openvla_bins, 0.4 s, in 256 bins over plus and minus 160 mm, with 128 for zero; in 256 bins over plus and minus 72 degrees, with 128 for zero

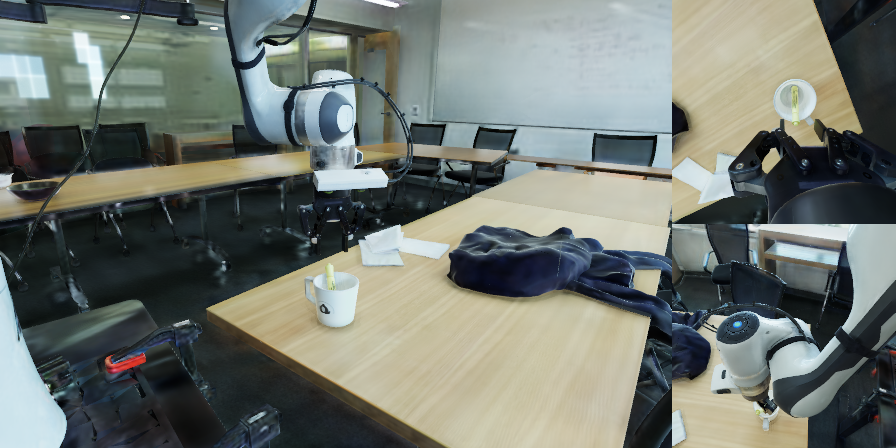R -9 52 857, -1 96 29, -95 8 -30, 56. Camera 451, 1 -96 -29

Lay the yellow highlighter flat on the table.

130 141 123 143 129 133 89
